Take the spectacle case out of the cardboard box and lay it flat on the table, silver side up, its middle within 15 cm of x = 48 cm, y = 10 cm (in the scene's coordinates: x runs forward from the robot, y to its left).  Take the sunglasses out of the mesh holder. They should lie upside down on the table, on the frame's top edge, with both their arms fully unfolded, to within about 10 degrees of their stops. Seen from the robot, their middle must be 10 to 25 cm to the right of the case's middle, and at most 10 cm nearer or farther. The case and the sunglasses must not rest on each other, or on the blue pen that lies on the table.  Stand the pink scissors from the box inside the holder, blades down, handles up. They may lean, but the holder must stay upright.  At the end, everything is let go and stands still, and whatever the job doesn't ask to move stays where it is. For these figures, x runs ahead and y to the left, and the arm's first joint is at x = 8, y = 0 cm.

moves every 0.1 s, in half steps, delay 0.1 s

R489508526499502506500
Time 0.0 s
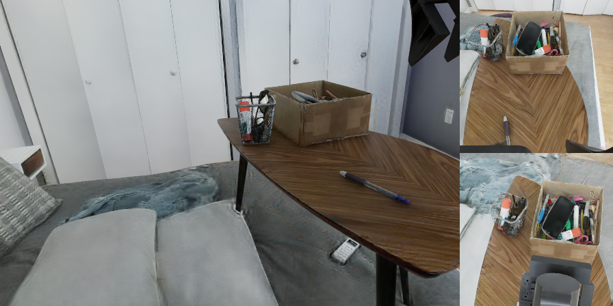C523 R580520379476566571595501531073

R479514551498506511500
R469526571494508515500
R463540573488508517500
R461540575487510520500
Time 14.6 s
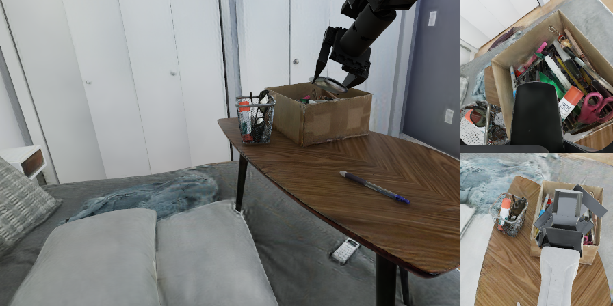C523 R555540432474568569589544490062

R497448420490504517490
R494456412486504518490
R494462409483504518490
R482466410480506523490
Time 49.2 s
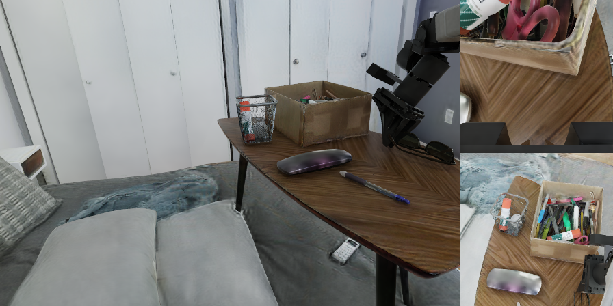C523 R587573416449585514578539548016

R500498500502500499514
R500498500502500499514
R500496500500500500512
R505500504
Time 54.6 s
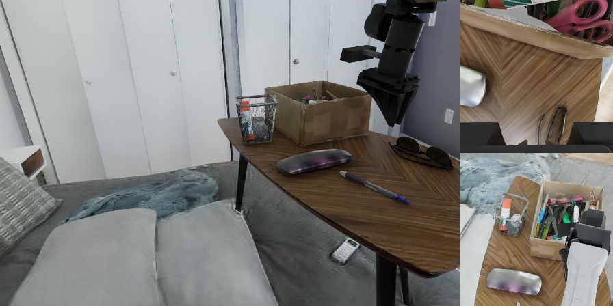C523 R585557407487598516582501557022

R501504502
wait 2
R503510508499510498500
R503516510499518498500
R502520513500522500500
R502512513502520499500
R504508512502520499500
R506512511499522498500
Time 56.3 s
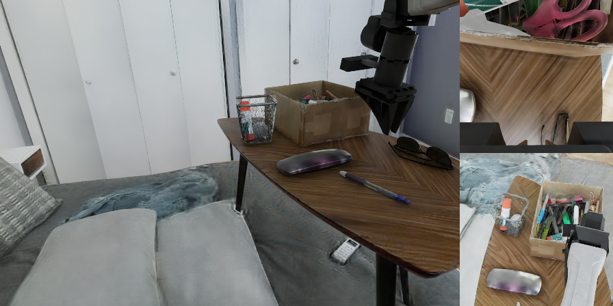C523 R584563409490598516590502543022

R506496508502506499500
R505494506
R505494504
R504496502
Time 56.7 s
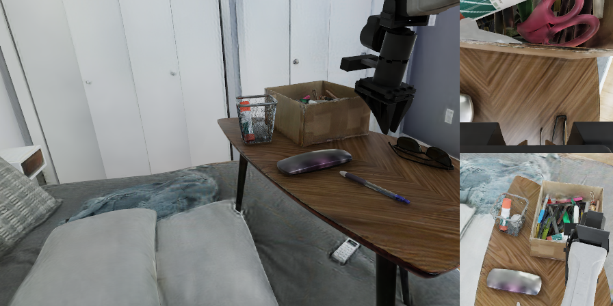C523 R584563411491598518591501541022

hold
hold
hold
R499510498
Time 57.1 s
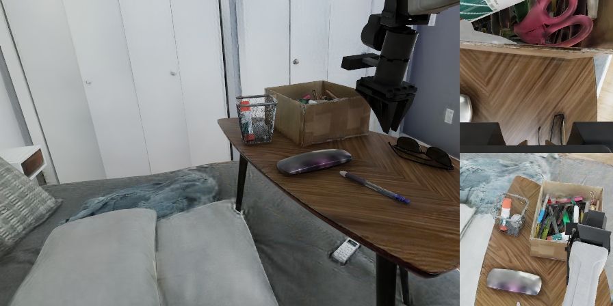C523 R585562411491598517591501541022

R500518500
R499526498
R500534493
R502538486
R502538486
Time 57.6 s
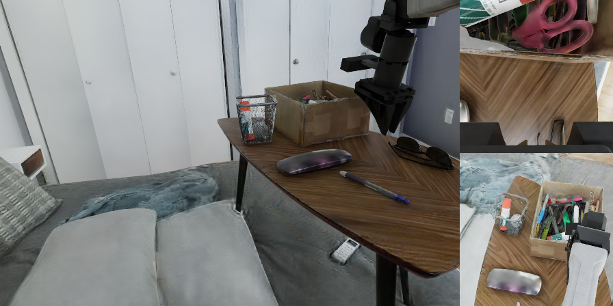C523 R585564412491598519591500541022

R502536489
R502534489
R502532489
R502534486
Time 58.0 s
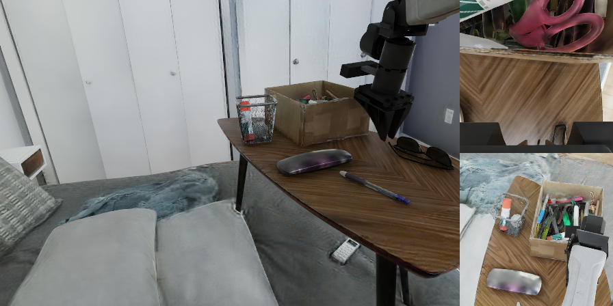C523 R585568412491598520591500541022

R502534486
R502534486
R502528486
R502524486
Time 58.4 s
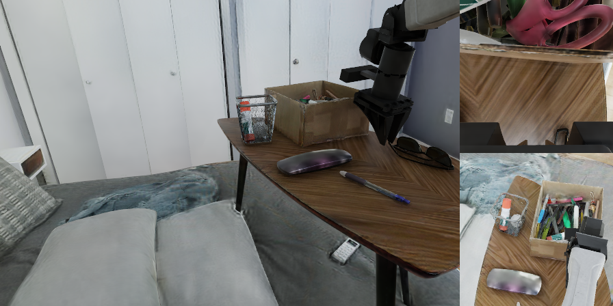C523 R585570412491598519591500541022

R502518489
R502518489
R502518489
R502518489
R500514490
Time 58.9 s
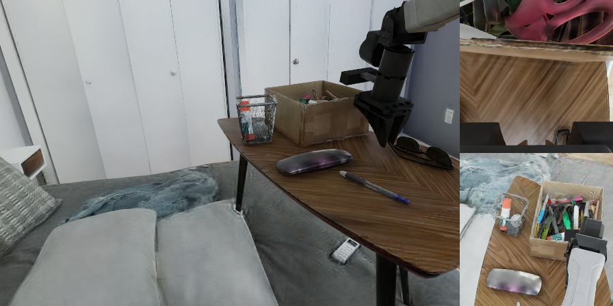C523 R585571412491598519591501541022

R501508494
hold
hold
hold
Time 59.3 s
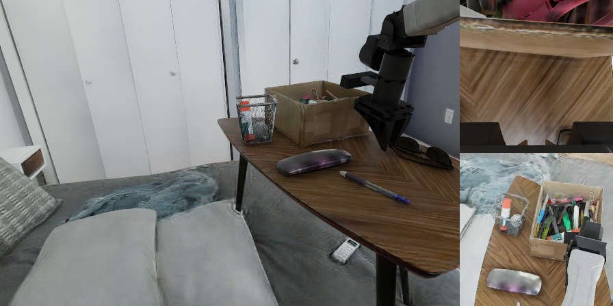C523 R585573411491598517591501541022

hold
R500498500500500500478
R500498500500500500478
R500498500501500502492
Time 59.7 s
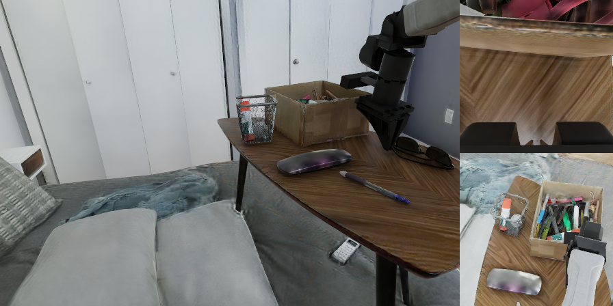C523 R585573411491598517591501541005

hold
hold
hold
hold
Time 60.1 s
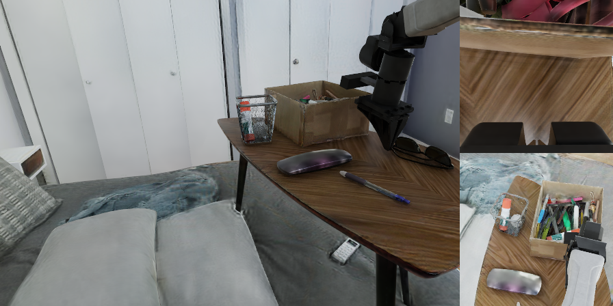C523 R585573411491598518591501541002

hold
hold
R502496499
R502496499
R500496500
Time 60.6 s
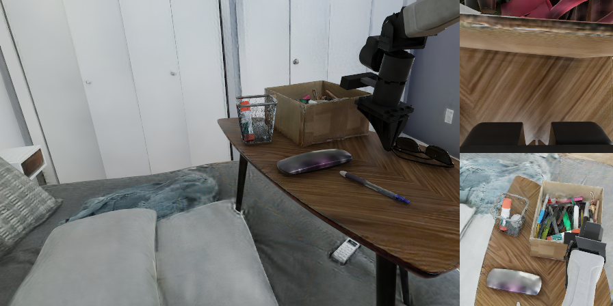C523 R585573411491598517591501540002

R500494500
R500494500
R500494500
R500494500
R500494500
R500496500
R498496501
R498496501
R500496503
R500496503
R500496503
R500496503
R500496503
R498496501
R498496501
R498496501
R498496501
R498496501
R498496501
R491496494498484504498
R480496487494468509498
R471494479492454513498
R465494477494448515498
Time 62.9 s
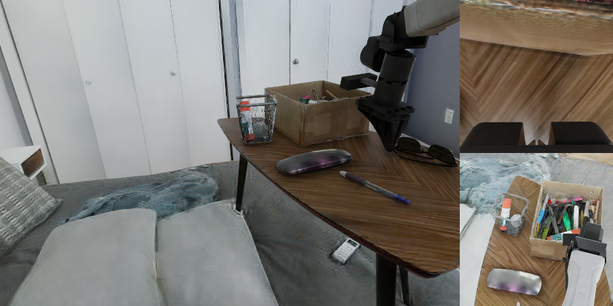C523 R585573409489598514589503546002

R462494476494442515498
R461494472495440514498
R461496469495438514498
R457496467495438514498
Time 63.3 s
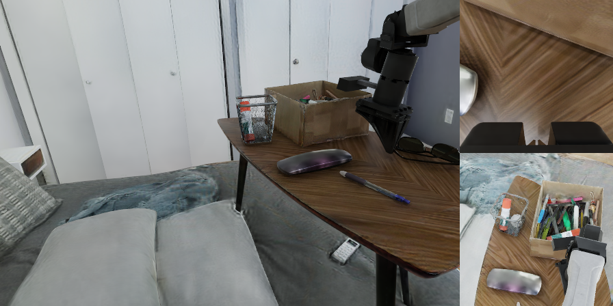C523 R583572405481598506575511565002

R460498460492436513498
R463500458491436512498
R467502457493436510498
R470504457493436510498
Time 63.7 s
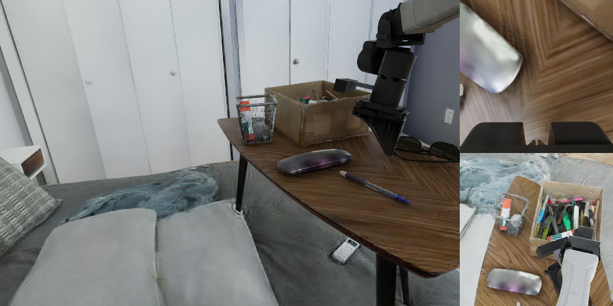C523 R580571398476597495553518583002

R474502459492438509498
R477502460492440509498
R479504466494446509498
R482506466495448506498
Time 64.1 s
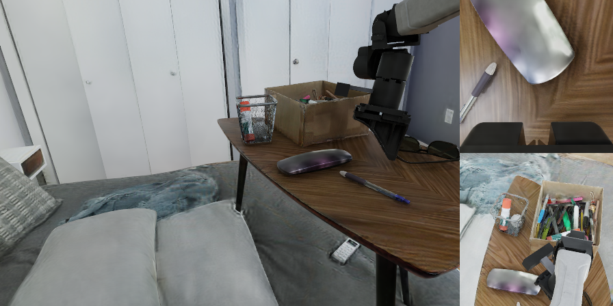C523 R579571392476596483528524593002

R485504466495452506498
R486504465494452505498
R490502467494452505498
R493504468492452503498
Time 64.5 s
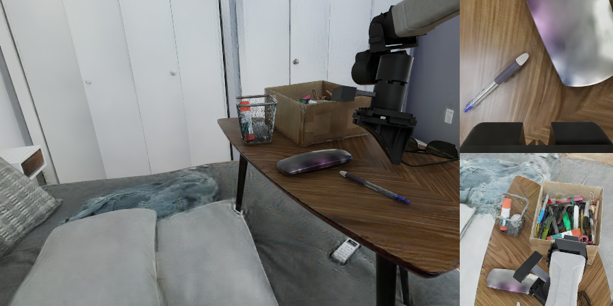C523 R579571387479594474508528596002

R496504468494452502498
R499506468494452502498
R501506469494452499498
R505506471494452499498
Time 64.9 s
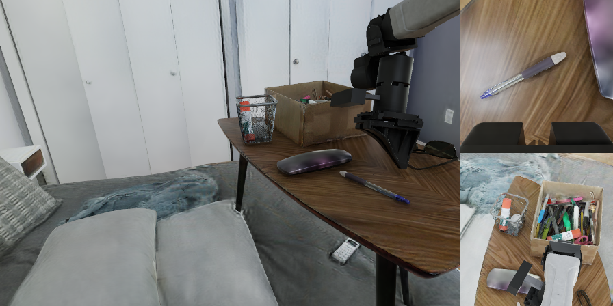C523 R580571381483592466488533594002

R507506472496456498498
R507506477496460498498
R506506481496464498498
R502504489498472497498
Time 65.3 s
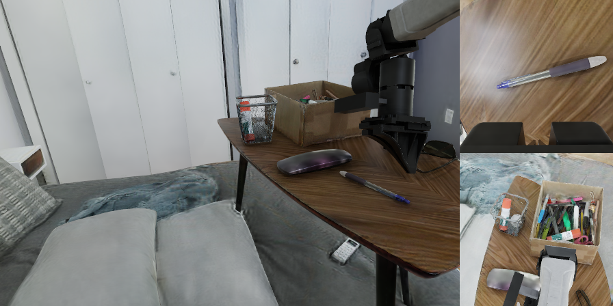C523 R582571377489591461472535589002

R500504487498474497498
R502504486498474497498
R504504482495472496498
R504504482495472496498
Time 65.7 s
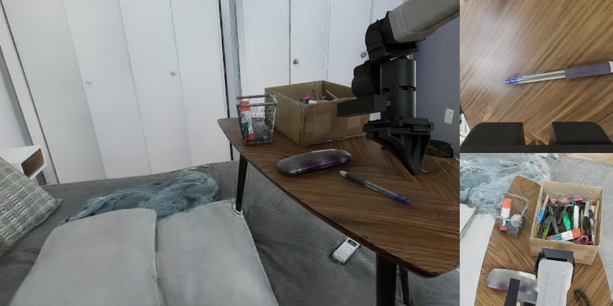C523 R583571375494591459464536586002

R500504487498478497498
R497504492499484498498
R496504495499488498498
R495504496499490498498
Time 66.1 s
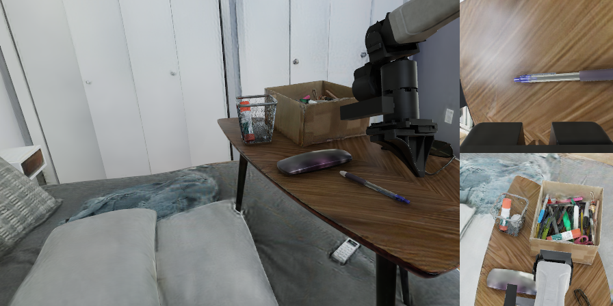C523 R584571374497590457458537583002

R495504496499490498498
R495504496499492498498
R495504496499494498498
R498502497
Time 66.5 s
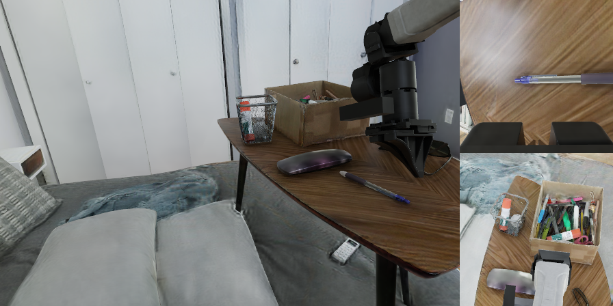C523 R583571374498590457456537582002

hold
hold
hold
R502502499499500498518
R500502500499500498518
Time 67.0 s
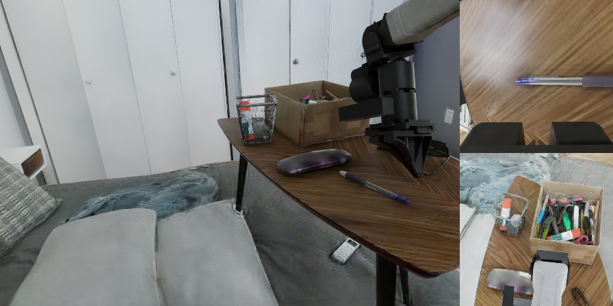C523 R583571374499590457455537581003

R500502500499500498515
hold
hold
hold
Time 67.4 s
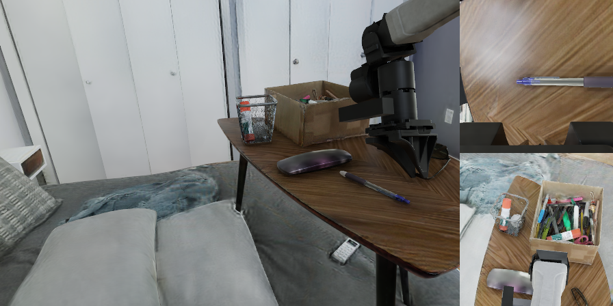C523 R583571373499590457455538581019

hold
hold
hold
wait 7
R499484508
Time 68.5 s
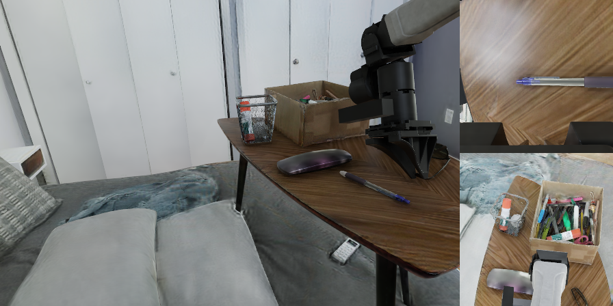C523 R583572373499590457455538581019

R499468516
R501456524507500502500
R503452528515500504500
R511456527516512505500
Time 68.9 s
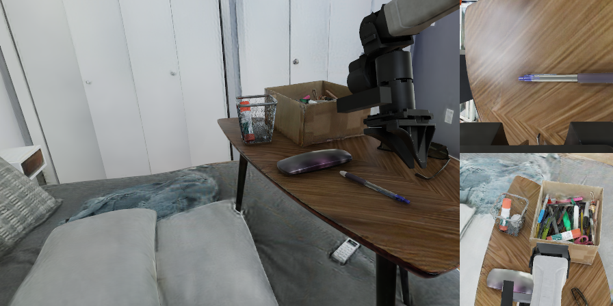C523 R582567375499590457455538581019

R516454531518522507500
R523454533524534509500
R527456529529544508500
R525462523533548510500
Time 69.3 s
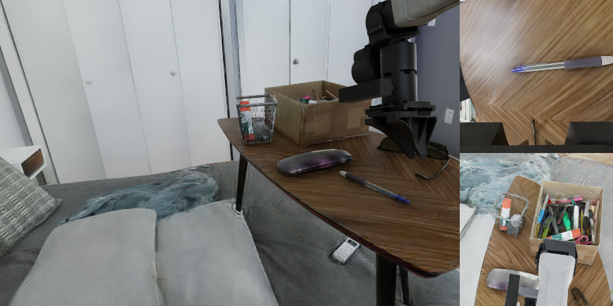C523 R585564380496593464462531587019

R524470509530548513500
R524478502527548512500
R526480501525550513500
R526478501526550515500
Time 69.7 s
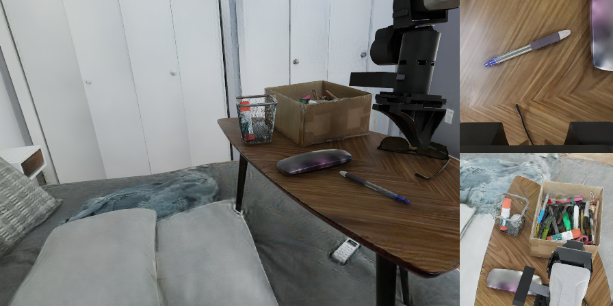C523 R588562385486598485481513597019

R527478499526550515500
R527478499526550515500
R526480498526550515500
R523482497524546515495
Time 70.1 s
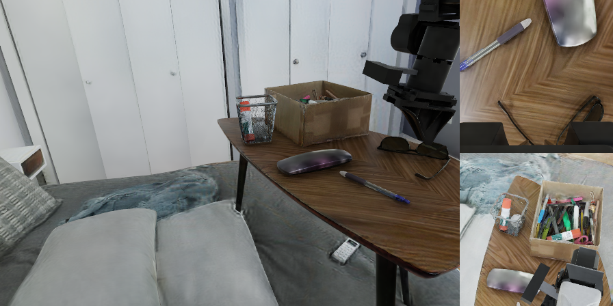C523 R592560389480598506503495600019

R522484493520542513495
R520486493517536512500
R520488493516534511500
R522488496517532510500
